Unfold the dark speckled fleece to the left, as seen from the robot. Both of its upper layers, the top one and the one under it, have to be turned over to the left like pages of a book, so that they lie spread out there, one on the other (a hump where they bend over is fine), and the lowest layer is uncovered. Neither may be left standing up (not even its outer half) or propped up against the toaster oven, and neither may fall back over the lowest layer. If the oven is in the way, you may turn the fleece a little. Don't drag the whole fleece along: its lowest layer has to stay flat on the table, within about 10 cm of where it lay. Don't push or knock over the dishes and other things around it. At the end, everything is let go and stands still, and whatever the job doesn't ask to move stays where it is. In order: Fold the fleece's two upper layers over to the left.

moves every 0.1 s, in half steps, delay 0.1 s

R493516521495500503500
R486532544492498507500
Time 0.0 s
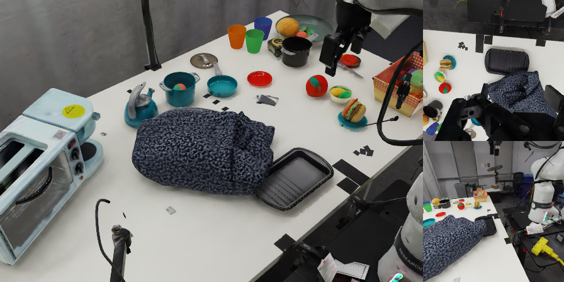C543 R566630444507599514431515429089e640578347

R479550567488498510500
R474560580485496513500
R475552566485496511500
R473550566485496511500
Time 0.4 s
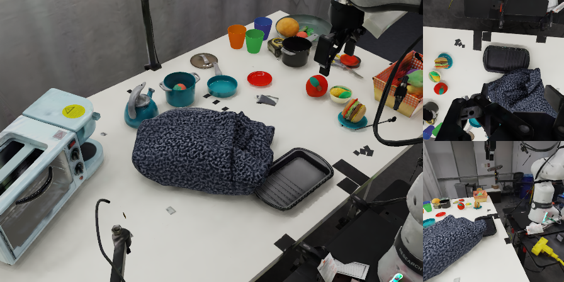C543 R564638453503600509431508428089e636573353

R469546567485496513500
R467542568487496514500
R465546576484496515500
R464550580484496515500
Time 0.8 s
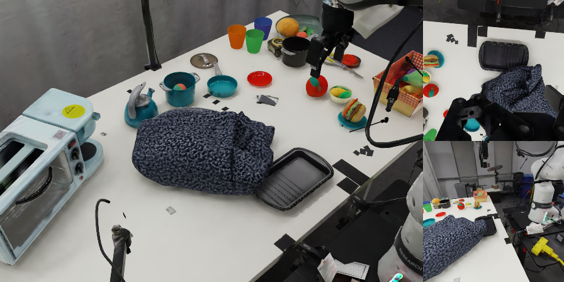C543 R562646462498600502431500428089e630569362

R461552584482494517500
R468538565487496512500
R467538567487496512500
R463542568487496514500
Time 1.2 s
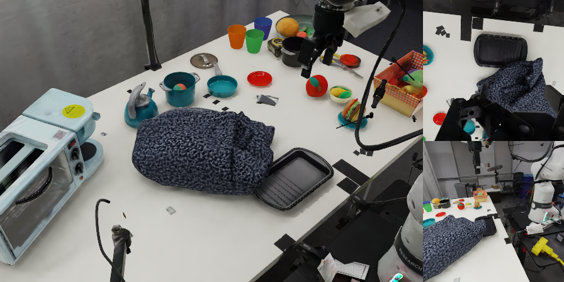C543 R559654471493600494432491427089e623566373

R461548575484494517500
R470538563489496512500
R469542567487496512500
R464546570487496514500
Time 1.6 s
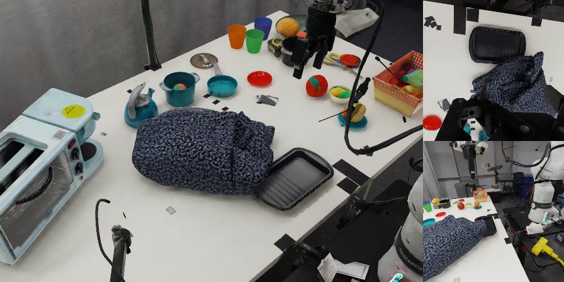C543 R556660478488598488433483428089e617565383

R461552577484494517500
R469540565489496512500
R469546569489496512500
R465548568487496514500
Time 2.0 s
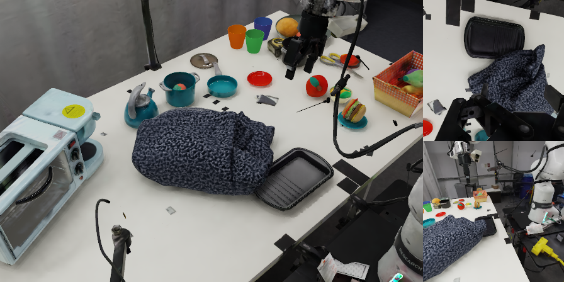C543 R552668486482596479436473429089e607566395

R461554573484494517500
R473542560487496514500
R473548560485494513500
R470550561482494515500
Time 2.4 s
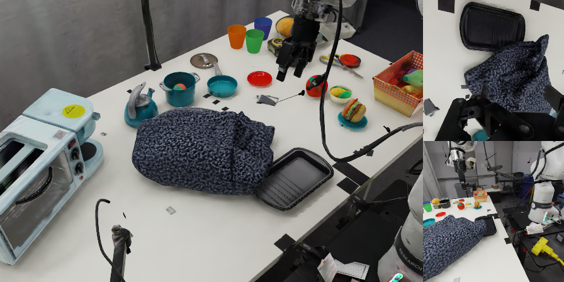C543 R547676494476593473438464430089e598570406

R467556567480494518500
R475542558483496513500
R473550558482494515500
R467554558480494516500
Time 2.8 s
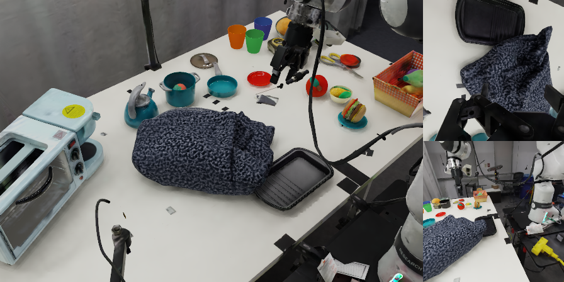C543 R544685500471589465442454433089e590577418

R460558561477494522500
R468546552482494517500
R466554552482494519500
R460556551479494520500
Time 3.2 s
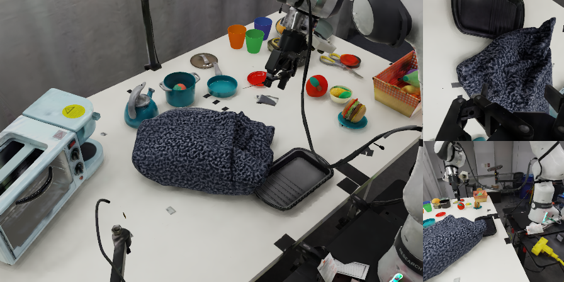C543 R540694506465583456446444437089e585587430

R454562551476494524500
R464546543482496519500
R464554543479494520500
R461552539479494522500
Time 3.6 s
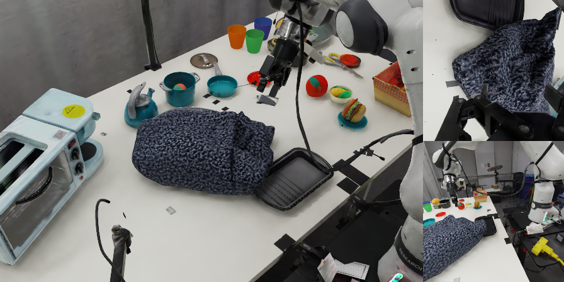C543 R535703510460575447452433443089e583600441

R457550538478494524500
R466542534481496520500
R471538529484496519500
R472528525486496517500
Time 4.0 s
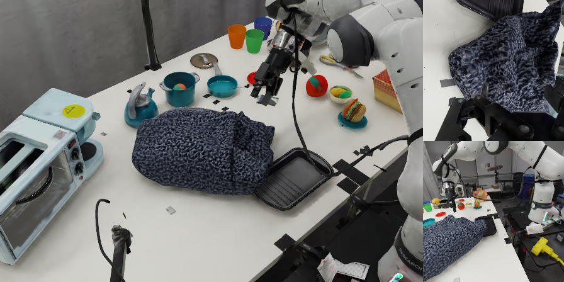C543 R531710513456566440458425449089e583612449

R473520521486496515500
R475514519489498514500
R480510516489500512500
R482508515490500510500
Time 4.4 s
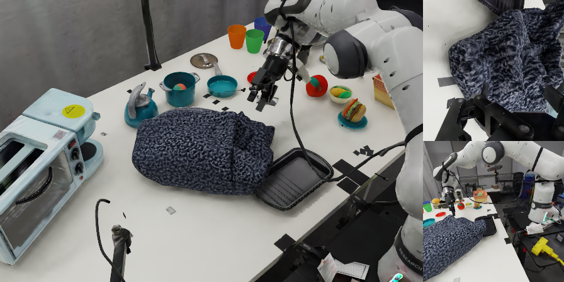C543 R528716514454560435464420452089e584623454

R482504515490502510500
R482502515490502508500
R485502513490502508500
R487500512492502507500
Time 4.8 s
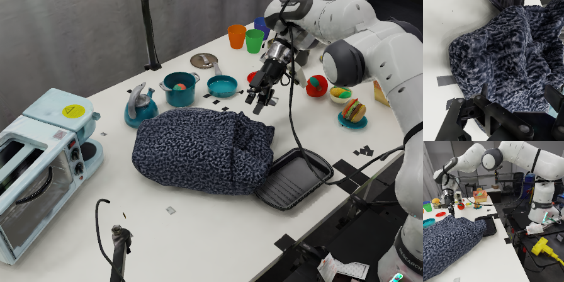C543 R526719514452556432467417455089e586631457

R489494512495502505500
R492490510495504505500
R494484509495504503500
R494484507495504503500
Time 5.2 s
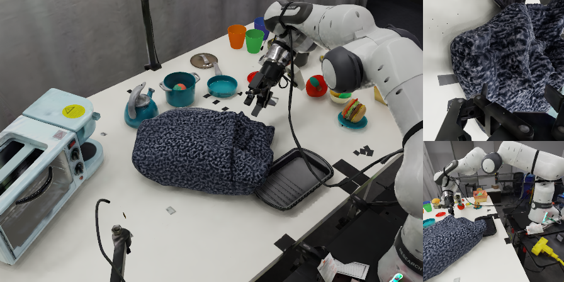C543 R525720515452554431468416456089e586635458

R496484507
R497486505
R499492504
hold
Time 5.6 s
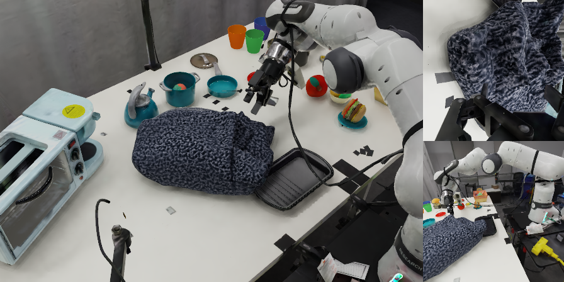C543 R525718516450553431468415458089e587636458

hold
hold
hold
hold
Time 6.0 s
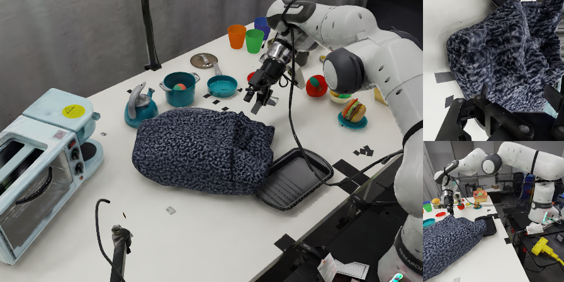C543 R525718516450552431469415458089e587636458

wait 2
R497502495
R494502490
R492504488502498500500
R489506483
R488506479
R490506479
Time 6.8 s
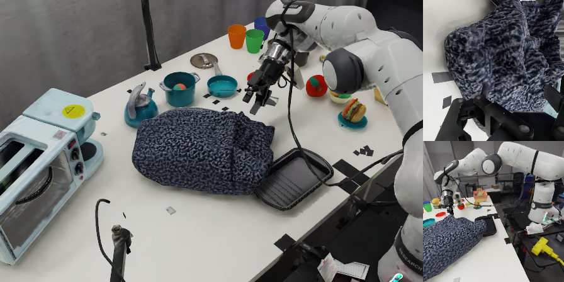C543 R524718515450552431469414459089e587636458

R490506479
R490504481
R491502484
R490502481506498501500
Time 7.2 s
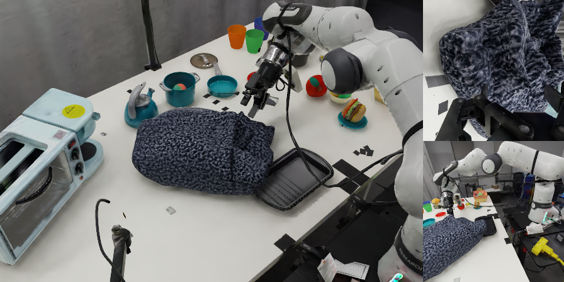C543 R522720513451551430469414460089e586636457

R490502479506498501500
R492502480508498502500
R494506482508498502500
R495510485508498502500
